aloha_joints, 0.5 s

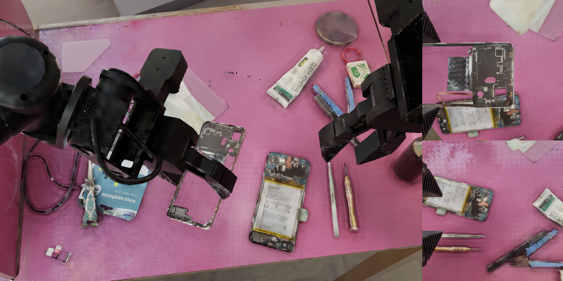R joints -89 -63 92 -111 -171 32 -70, 395 -179 158, 1 21 -98, -11 -97 -21, 43. L joints -78 38 -83 -89 145 64 49, 398 23 89, -9 -35 -93, -47 -81 35, 76. Camera 154 41 773, 42 -5 -91, -13 -99 0
[-1.362, 0.656, -1.455, -1.548, 2.537, 1.109, 0.847, 0.70, -1.560, -1.105, 1.608, -1.936, -2.992, 0.566, -1.214, 0.40]

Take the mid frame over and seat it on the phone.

[-1.324, 0.718, -1.386, -1.556, 2.534, 1.116, 0.720, 0.58, -1.546, -1.142, 1.571, -1.882, -3.010, 0.671, -1.053, 0.44]
